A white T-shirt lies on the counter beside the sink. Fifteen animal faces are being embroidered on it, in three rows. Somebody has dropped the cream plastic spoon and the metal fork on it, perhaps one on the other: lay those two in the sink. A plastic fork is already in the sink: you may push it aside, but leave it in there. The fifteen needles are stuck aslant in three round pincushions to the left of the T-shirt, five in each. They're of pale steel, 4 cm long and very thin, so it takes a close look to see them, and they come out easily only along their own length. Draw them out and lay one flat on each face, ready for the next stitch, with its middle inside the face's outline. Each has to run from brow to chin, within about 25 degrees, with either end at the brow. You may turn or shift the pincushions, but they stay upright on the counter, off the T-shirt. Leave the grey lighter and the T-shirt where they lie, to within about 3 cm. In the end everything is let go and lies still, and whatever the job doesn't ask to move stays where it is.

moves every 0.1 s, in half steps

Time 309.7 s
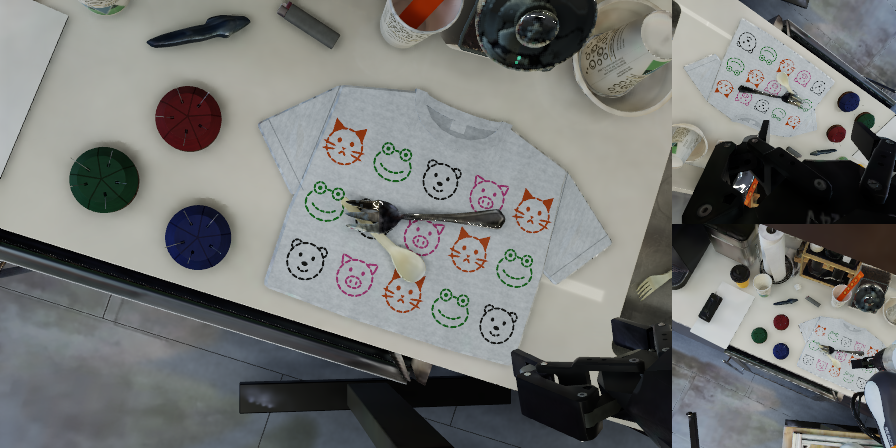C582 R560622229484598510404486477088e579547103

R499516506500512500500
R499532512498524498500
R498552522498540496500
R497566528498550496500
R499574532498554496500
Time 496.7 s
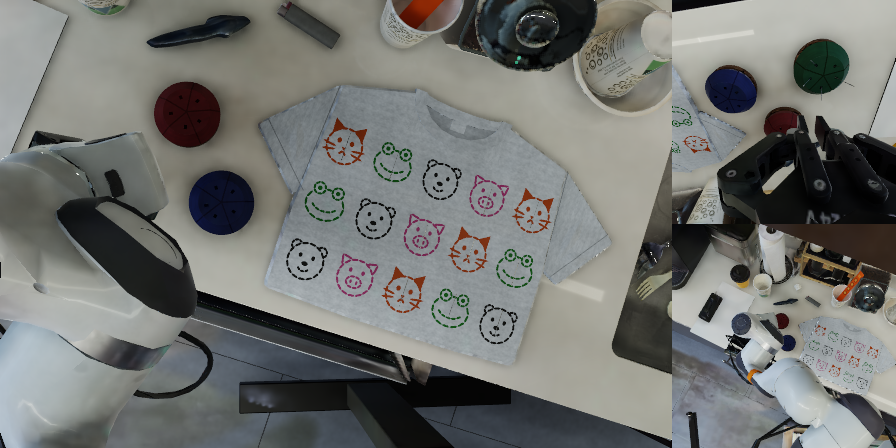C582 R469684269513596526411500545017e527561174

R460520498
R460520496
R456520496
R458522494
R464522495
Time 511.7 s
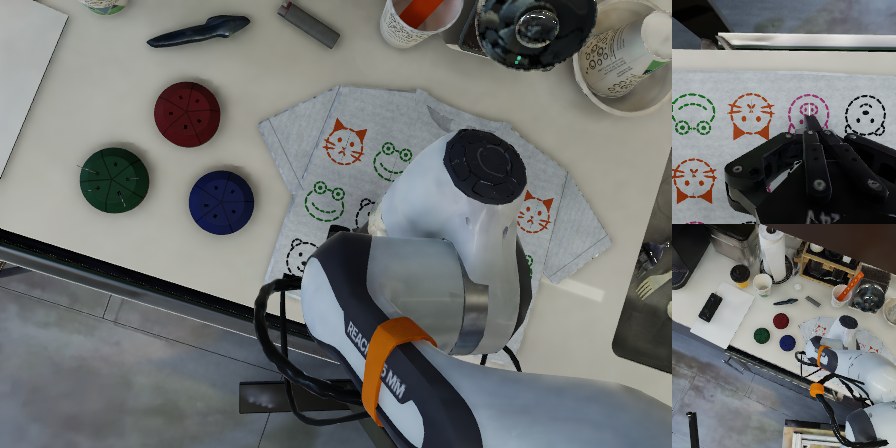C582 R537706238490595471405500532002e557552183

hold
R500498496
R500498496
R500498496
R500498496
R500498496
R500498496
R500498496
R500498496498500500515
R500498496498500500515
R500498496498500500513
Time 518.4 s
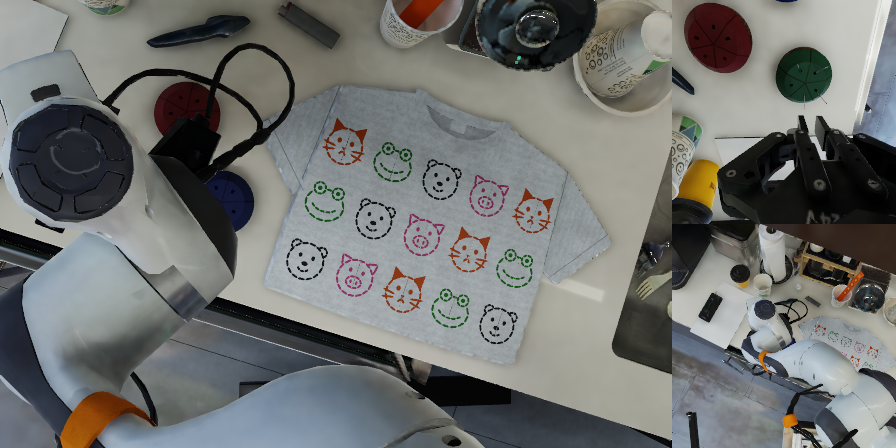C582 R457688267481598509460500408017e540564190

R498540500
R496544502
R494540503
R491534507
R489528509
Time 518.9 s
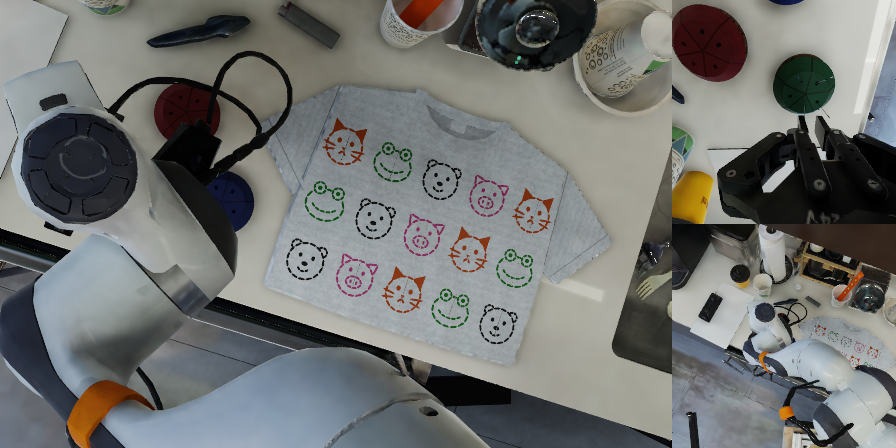C582 R458694266481598508461500408017e538566192

R489526509
R489524509500498500500
R489526509
R489522507
R491516507
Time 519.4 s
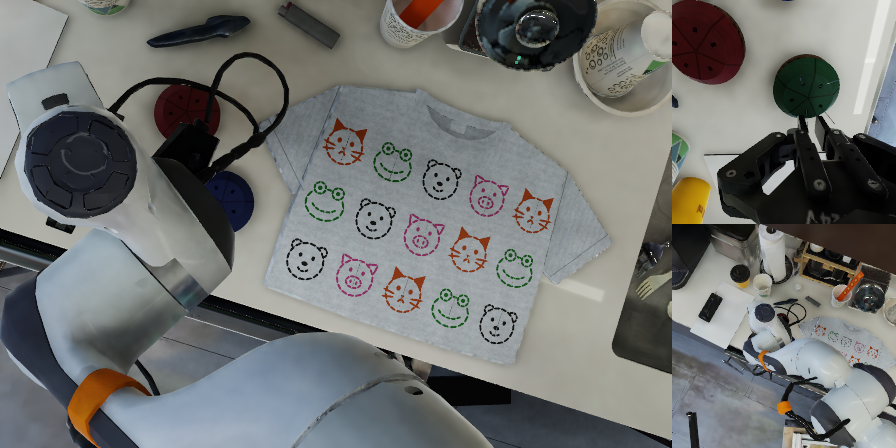C582 R457697267481598507461500408017e537569194

R491510507
R491506505
R493506505
R493506505
R494506503
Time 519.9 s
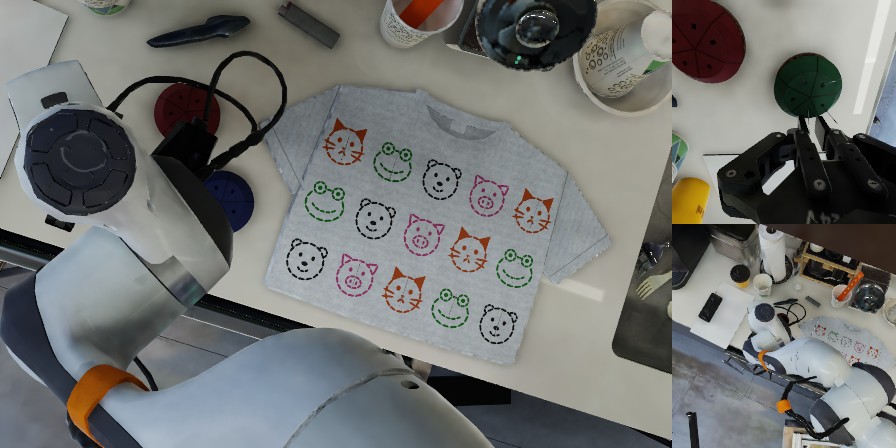C582 R457698267481598508461500408017e537569194

R496504504
R498502502
hold
hold
R502500500500502500483
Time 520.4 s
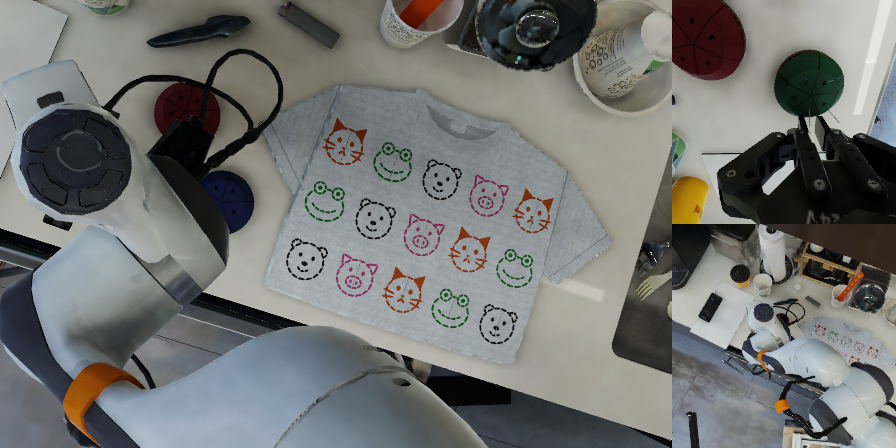C582 R456699267481598508462500408015e536570194

R502500500500502500483
R500500498500502500486
hold
R492490499
R486482501
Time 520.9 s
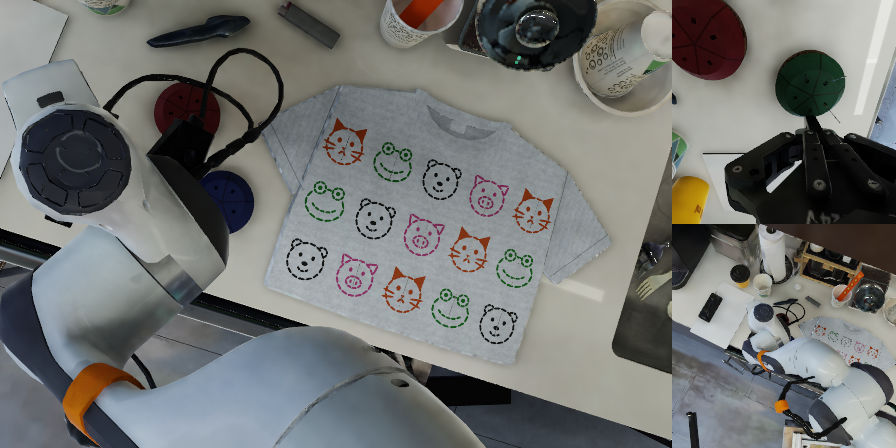C582 R456699268481598508462500407002e536570194

R478470504
R471462505
R496444500496512498498
R523430494495520493498
R562440485491534489498
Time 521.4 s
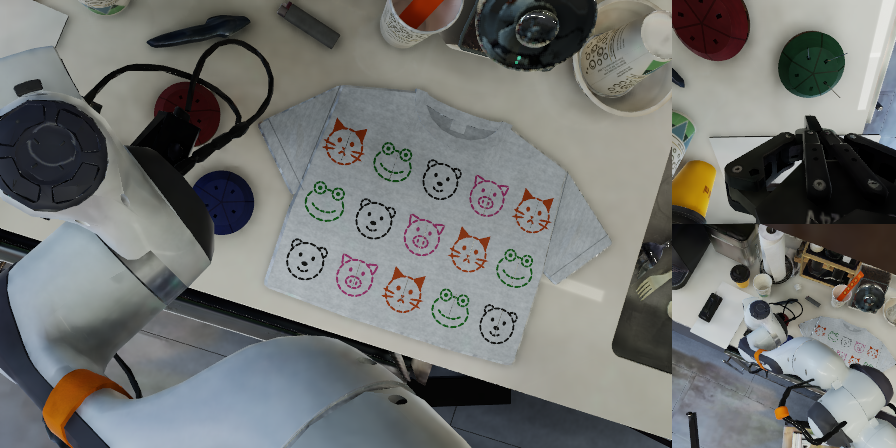C582 R453692270481598510458501409002e536568192

R590454478489542487498
R609472468487548487498
R616484458487550487498
R619490454485552487498
R617490452485552487498
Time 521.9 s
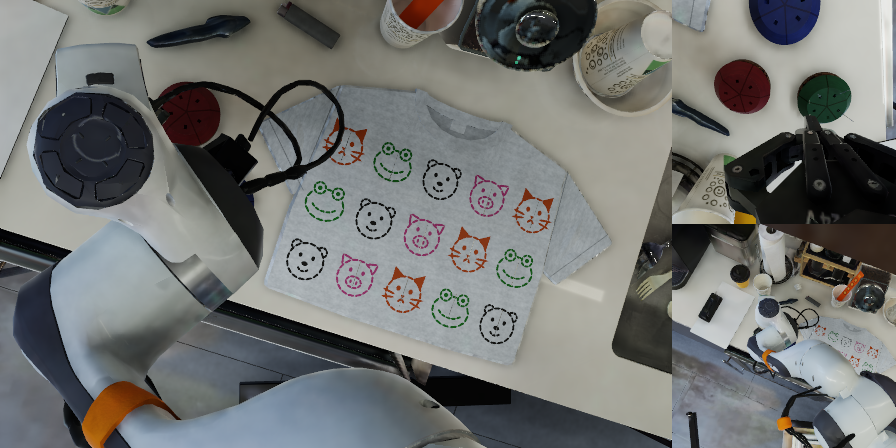C582 R470689270490599510435501424002e540562188

R615492452485552489498
R613492452485552489498
R611494452483552490498
R609496452483552490498
R609498454483552492498
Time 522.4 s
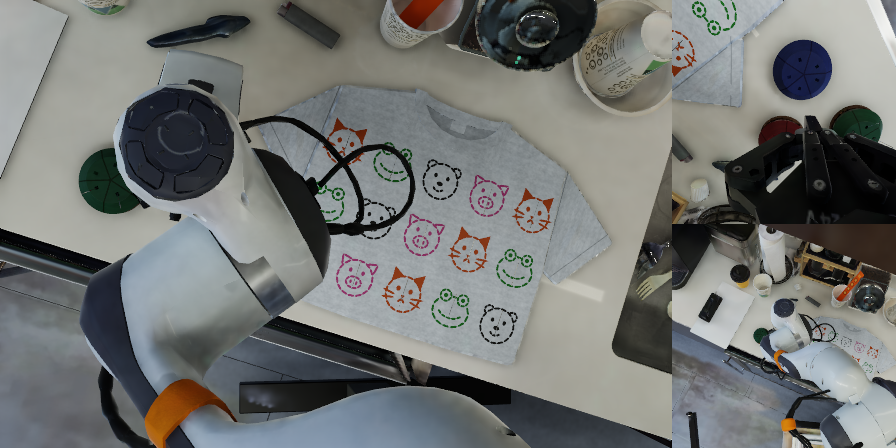C582 R489691267498600505415501447002e543557185

R607502453483552492498
R607502453480552494498
R605504453480552496498
R604504455480552496498
R604504455480550496498
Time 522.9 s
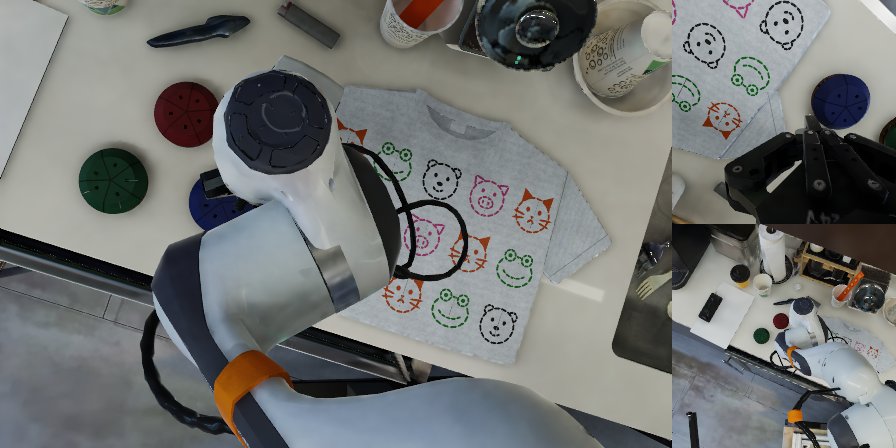C582 R508694264502600496403501475002e548555184

R602502455480550498498
R600502455482550500498
R598502455482552500498
R599502453480552500498
R595502452480552502498
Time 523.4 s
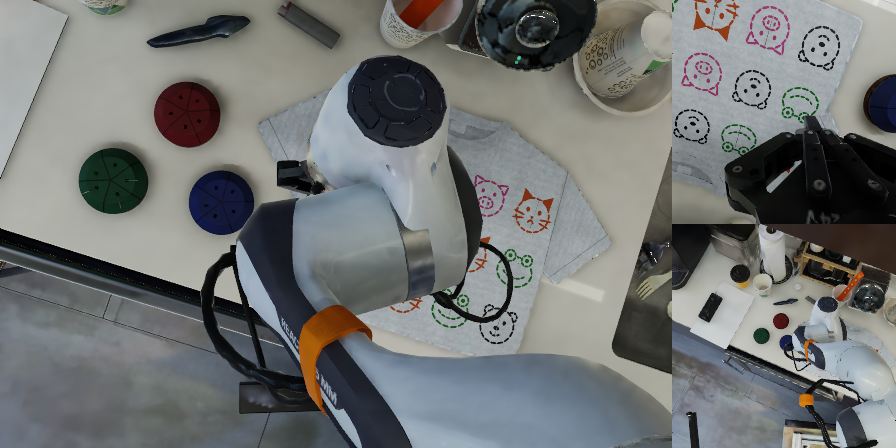C582 R525697262500599488400501502002e552554185

R587502454482548502498
R562498459484536503498
R544506462488528503498
R527512462490520503498
R521518464490518503498
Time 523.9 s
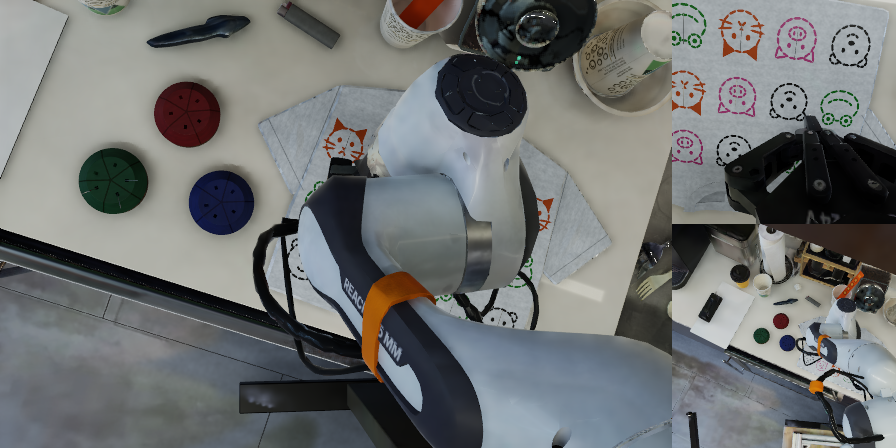C582 R538700259496598482403500523002e556554186

R519522470492514503498
R518522476492514501498
R516522481494512501498
R514520483496510502498
R511520485496510502498
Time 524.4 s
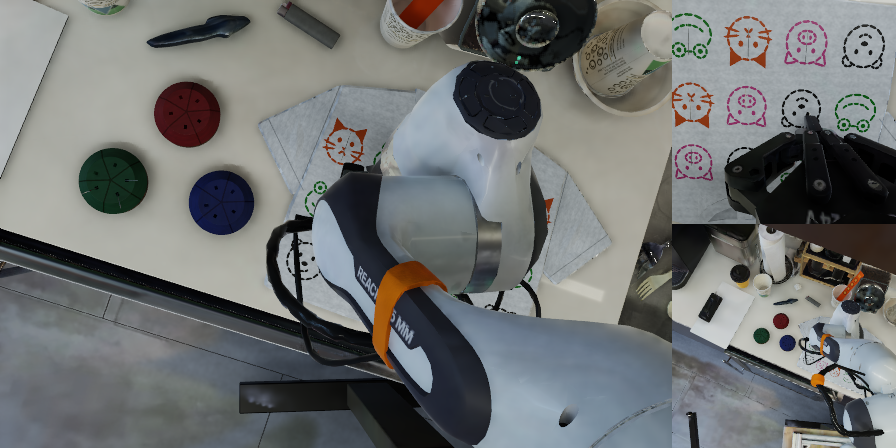C582 R541703257495598480404501528002e556555188

R511520485496510502498
R509516485496508502498
R507512487498506502498
R503508488498506504498
R501506488498504504498
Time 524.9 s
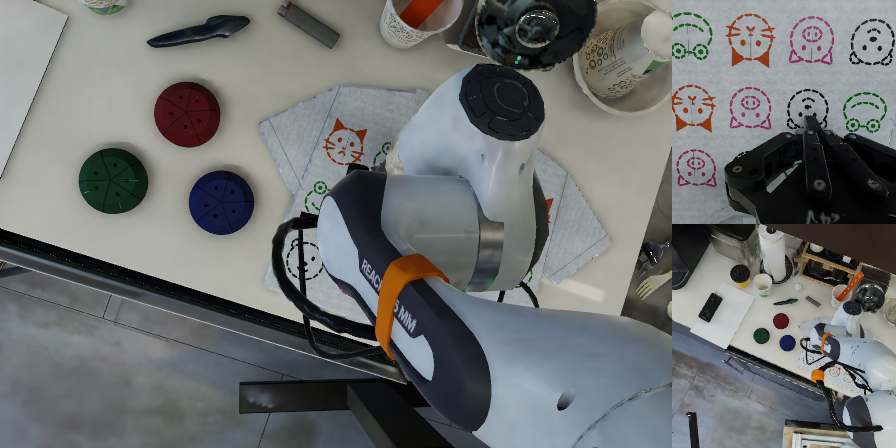C582 R543705257495598480405501531002e557556189

R501504488
R499504488
R499504488
R497502490
R499500494
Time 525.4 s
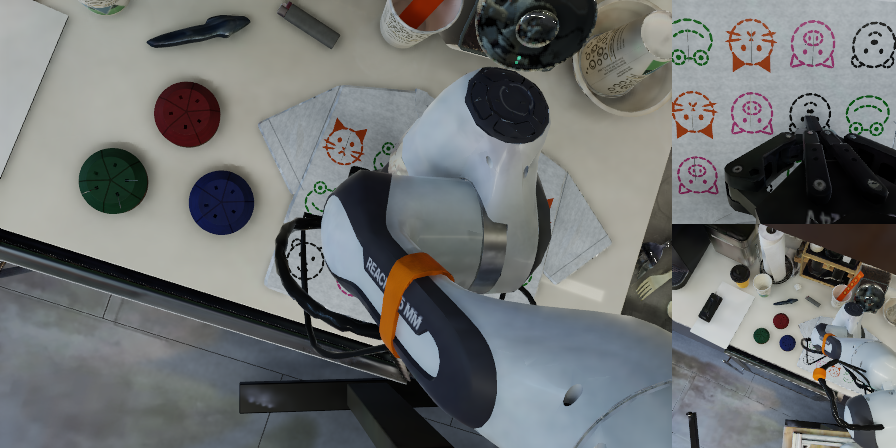C582 R543706256493597478405501532002e557556189

hold
hold
hold
hold
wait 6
R500498498500500500515
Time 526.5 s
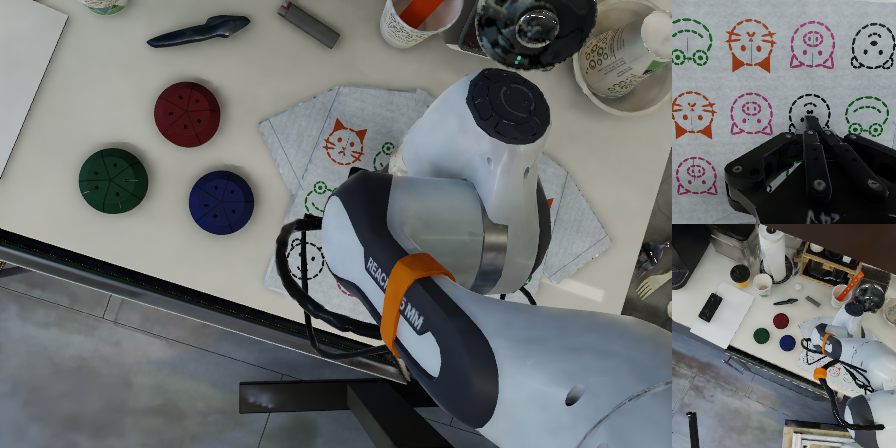C582 R543706256493597479405500532003e557556189

R500498498500500500515
R500500498500500500513
hold
R494480501
R490458503500502500500
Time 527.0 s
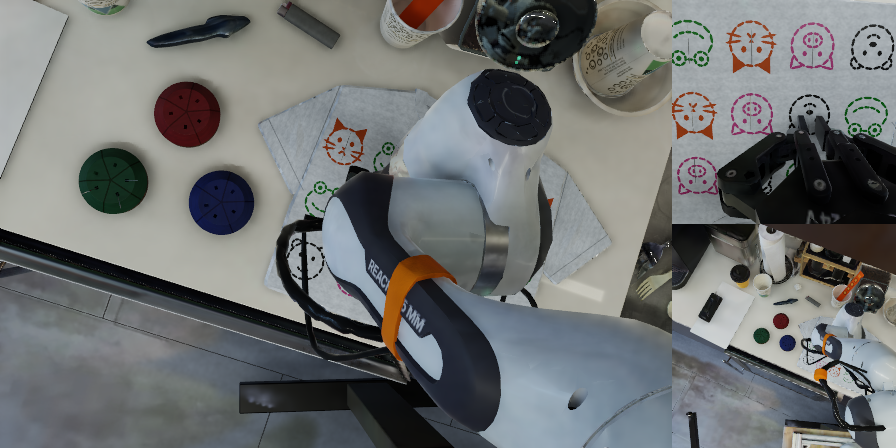C582 R543705256493598479405500532017e558555188

R465438505498508500500
R441426505494512499500
R421430505492516499500
R409440508490520499500
R409452512488522499500
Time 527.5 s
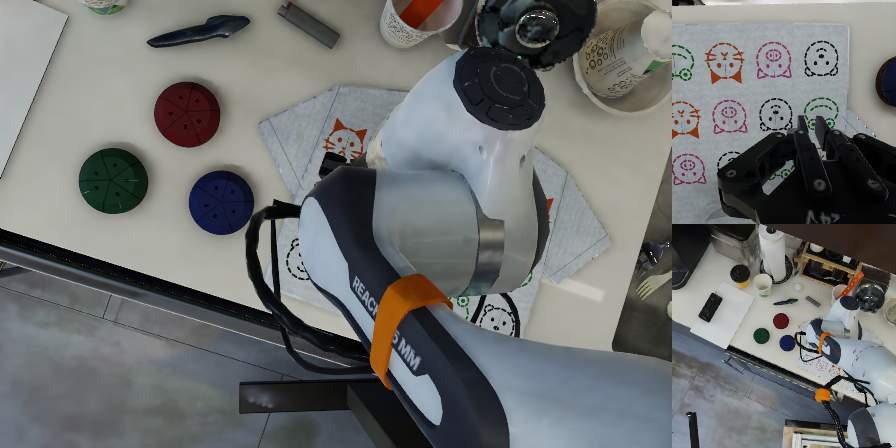C582 R532693257489597479407498538017e558551183

R406470514486526499500
R404482517486528501500
R402492519486528501500
R402504521486530501500
R400512523484530499500
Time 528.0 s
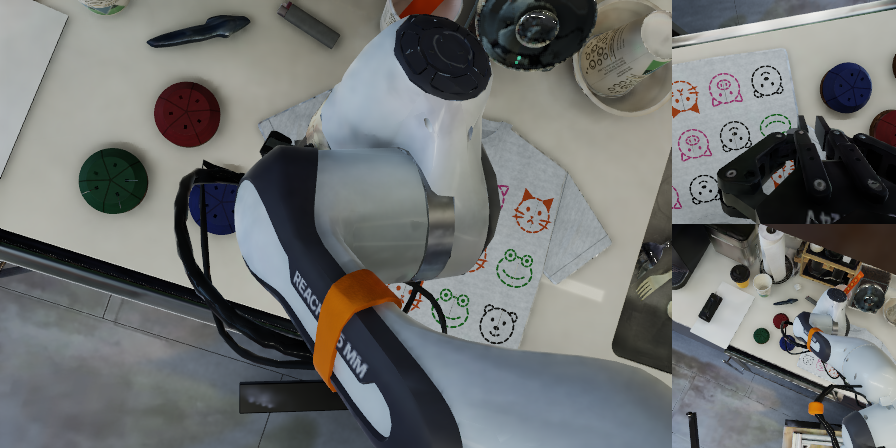C582 R514688259482596477414496552017e554552183

R400516523484530499500
R397516525484530501500
R395516525484530501500
R395514525484530501500
R395514525486530503500
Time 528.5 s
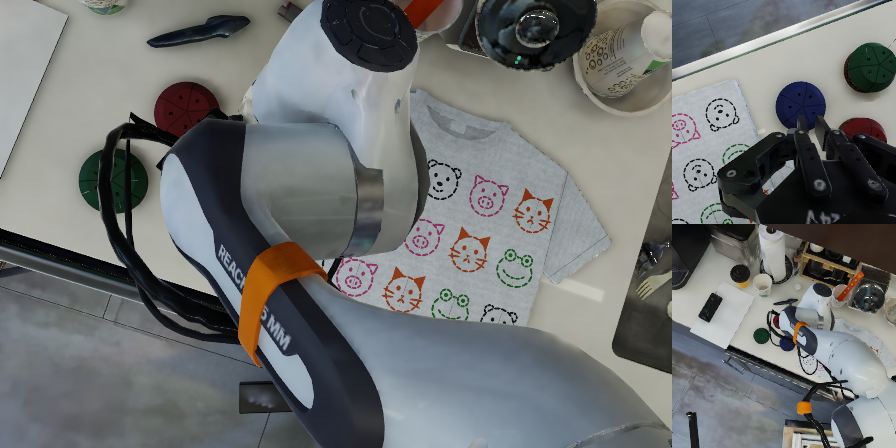C582 R496688263475594476425497566017e549557187

R393514525486530503500
R400516523486528503500
R424516519488522499500
R432518518488520499500
R438516517490518499500
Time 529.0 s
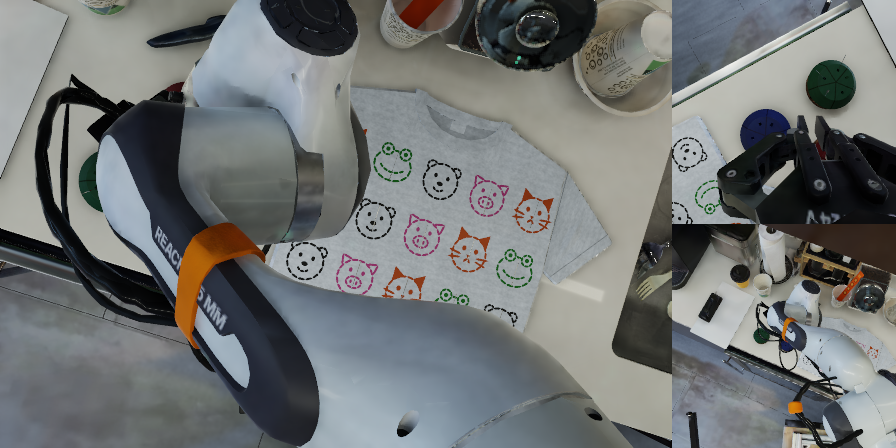C582 R481688265468592476435497576017e545561190

R440516515490518501500
R447516513490516499500
R453516512492514499500
R459516512492512497500
R463516511492510497500
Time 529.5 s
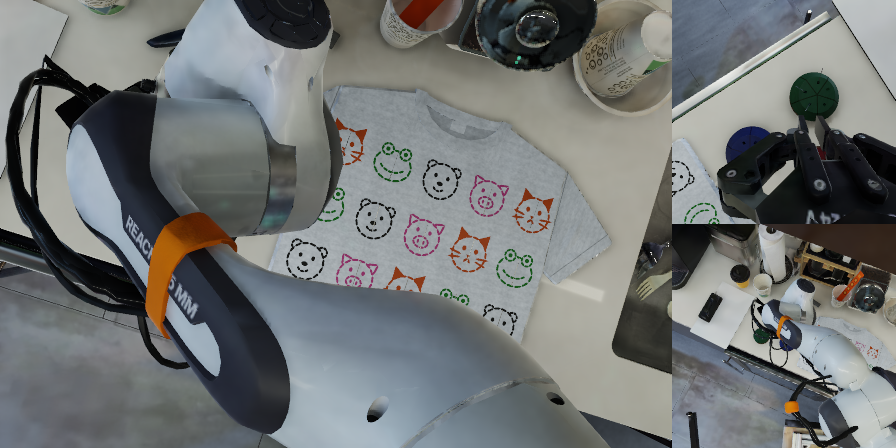C582 R474688267465591477440498580017e543564192

R465516509494510497500
R467518507494508497500
R469518507494508497500
R469518509494508497500
R475518508494508497500
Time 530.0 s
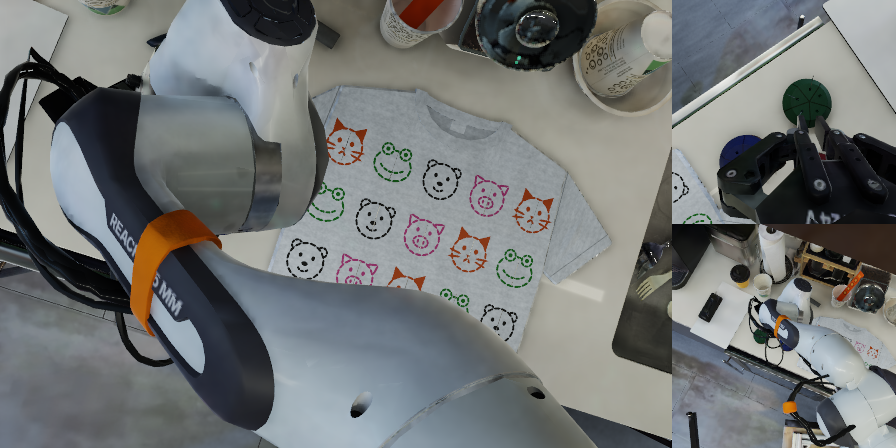C582 R471688267464590477443498582017e542565192

R479518506494506497500
R483518507494506497500
R486516505496504498500
R486516505496504498500
R486516505496504498500
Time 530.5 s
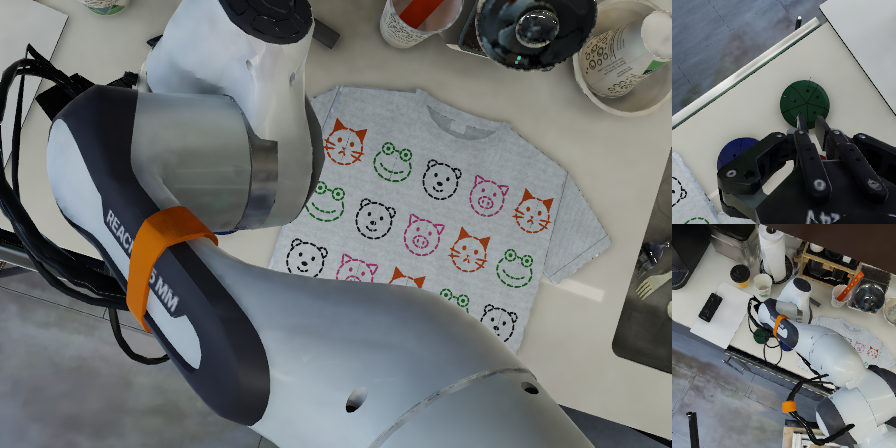C582 R470688268463590477444498583017e541565193

R488514505496504498500
R492512503
R496506502
hold
R504496498
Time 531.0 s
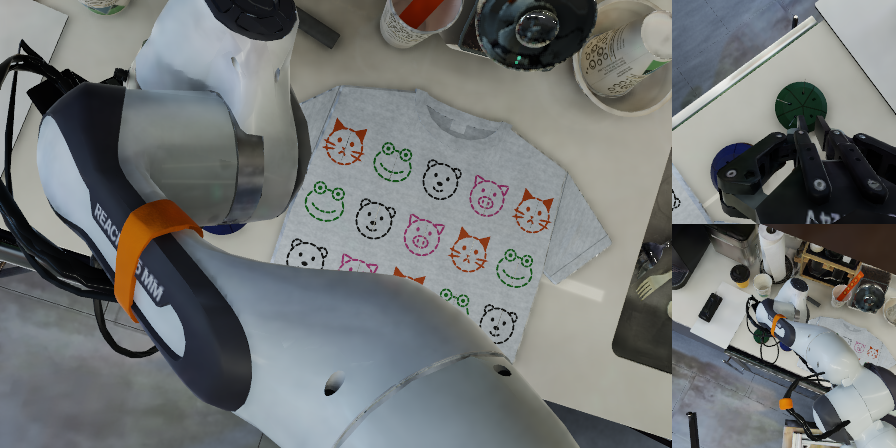C582 R468690268463590476445500584017e540568194

R504494498
R504496496
R504496496
R502498496
R502496496
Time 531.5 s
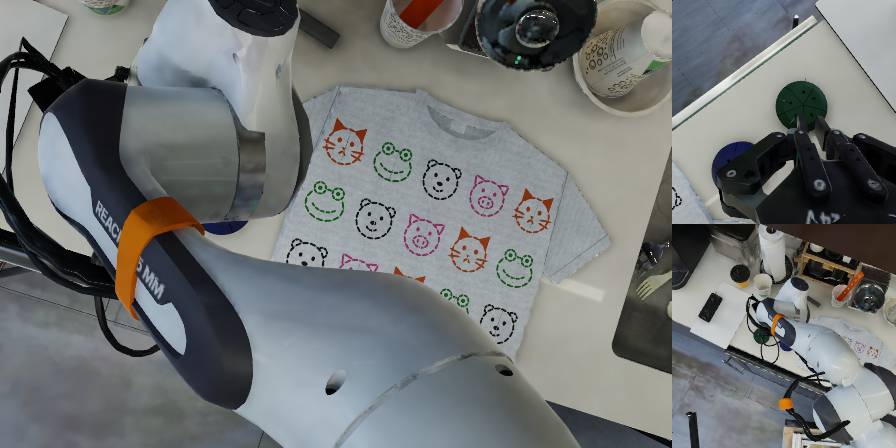C582 R468690268464590476445500584017e539568194

R502496496
R502496496
R502496496
R485502487500502500500
R468508475500504500500
R459518468500506500500
R459528470502506500500
R466532477502508500500
R473534486504508500500
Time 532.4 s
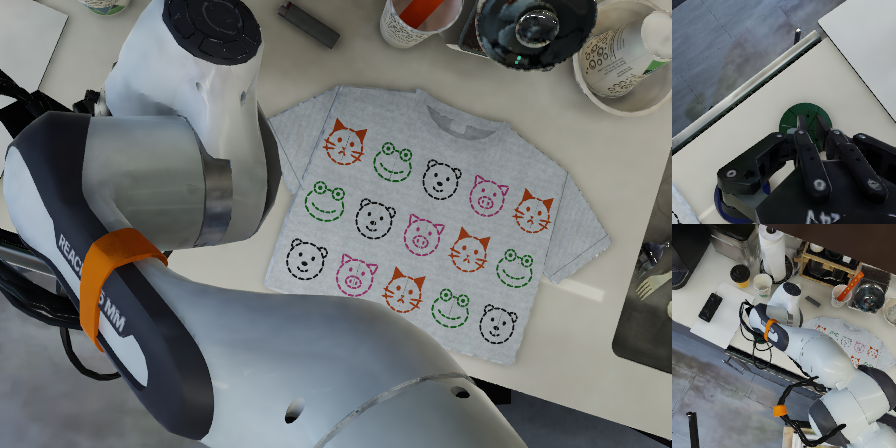C582 R462692263463590475446502584017e537568193

R479534492504506500500
R480530496504506500500
R482528498504506500500
R482526498504506500500
R482526498504504500500
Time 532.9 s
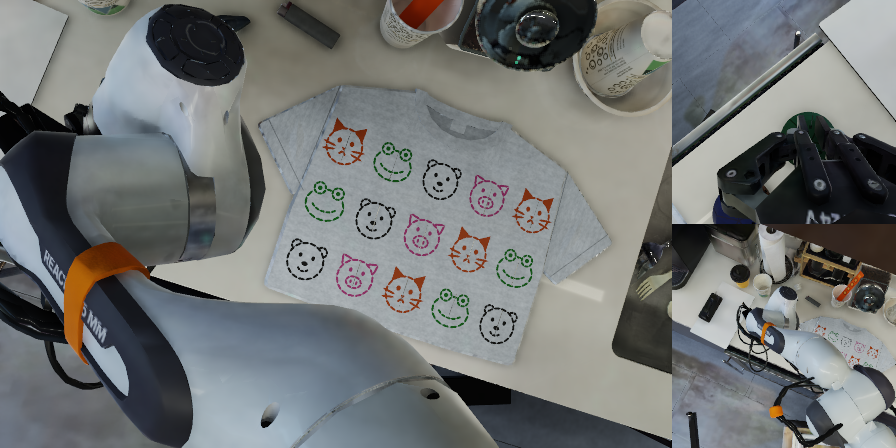C582 R459694260463590475448502585017e535569192

R484524501504504500500
R486522503504504500500
R490520505504504500500
R491518507504504500500
R491516507504504502500
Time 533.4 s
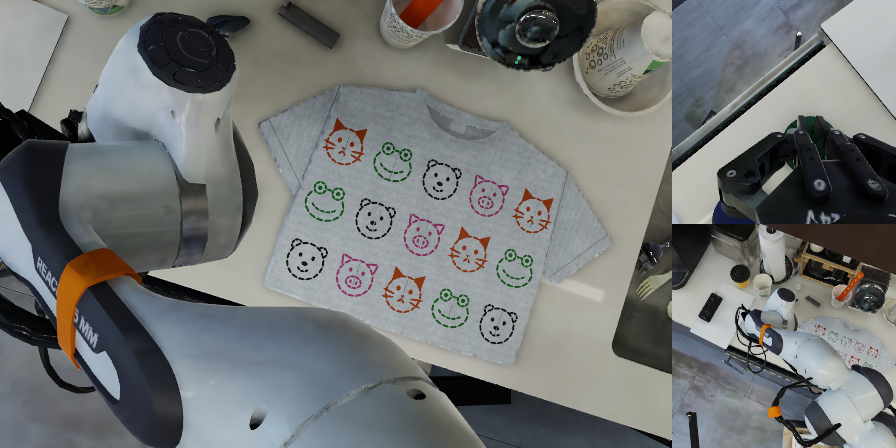C582 R458696260464590475448502585017e535570193

R491514509504504502500
R493514505
R498510504
R500504504
hold
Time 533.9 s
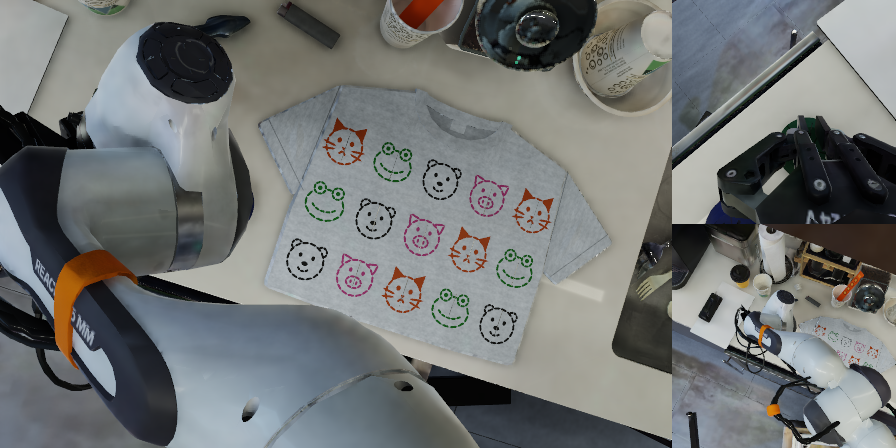C582 R457698260463590477449501586017e534571193

R502496502
R500496502
R500496500
R498496500
R498496500
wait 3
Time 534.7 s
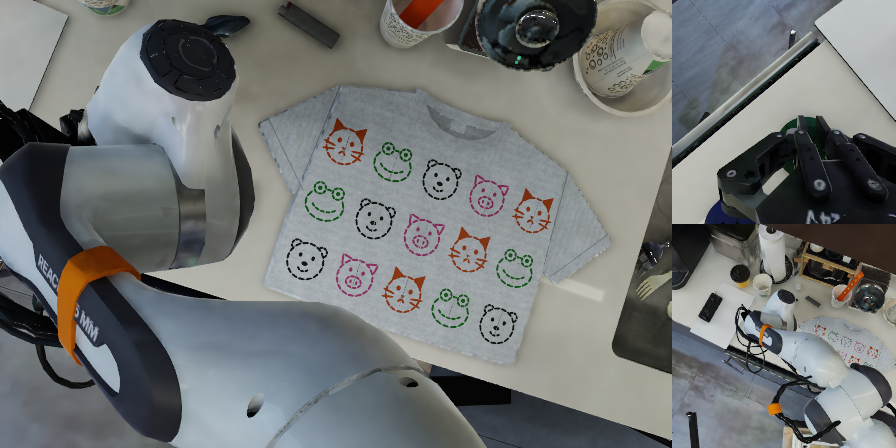C582 R457698261462590478450500586017e534571193

R502498498500498500483
R502500498500498500483
R502500498500498500486
hold
R499490494
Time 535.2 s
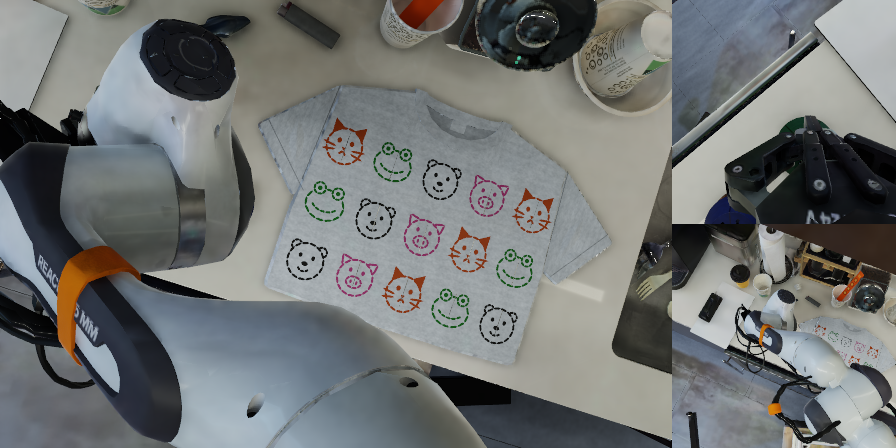C582 R457698261462590478450500586002e534571193

R493480489
R489468483
R488460479
R508450477503494494498
R530442477503490488498
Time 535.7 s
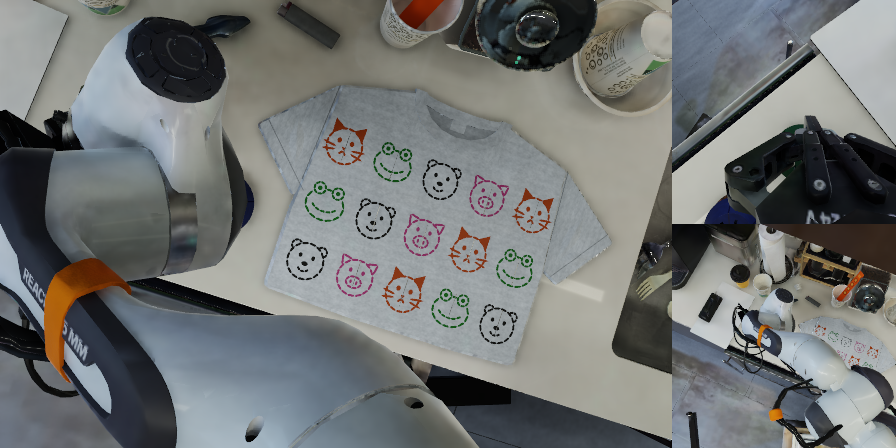C582 R454692260462590478448498585002e535568192

R566454476506484482498
R594468478508478477498
R612486480512476475498
R618496479514472475498
R617502476514470477498
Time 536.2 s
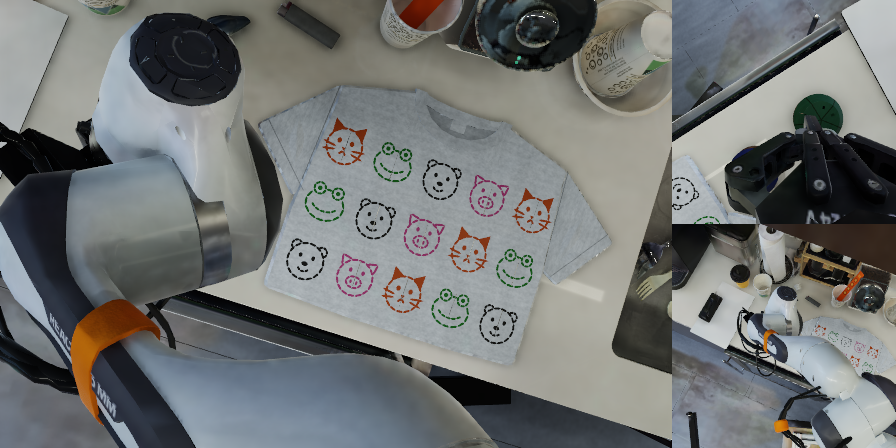C582 R469688259475595480437499577002e539561187

R614504478516468477498
R614506482518468480498
R612510484520468482498
R610510486522468482498
R608512486522468484498
